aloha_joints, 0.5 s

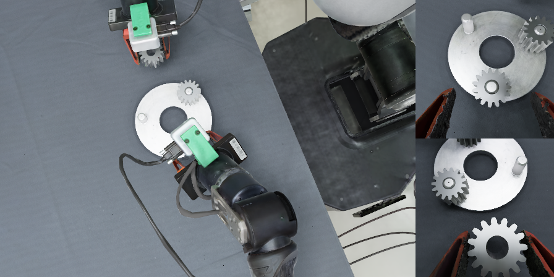R joints 5 121 -42 -41 -45 5, 276 -143 62, 13 61 -78, 98 -21 0, 42. L joints -2 138 -42 58 58 -27, 272 40 62, 18 -62 -76, -96 -29 0, 62. Camera 294 153 823, -6 -16 -99, -93 38 0
[-0.036, 2.417, -0.730, 1.006, 1.006, -0.468, 0.75, 0.084, 2.109, -0.727, -0.716, -0.790, 0.093, 0.50]

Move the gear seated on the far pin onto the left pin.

[-0.036, 2.417, -0.730, 1.005, 1.006, -0.468, 0.76, 0.178, 2.407, -0.925, -0.677, -0.848, 0.165, 0.30]
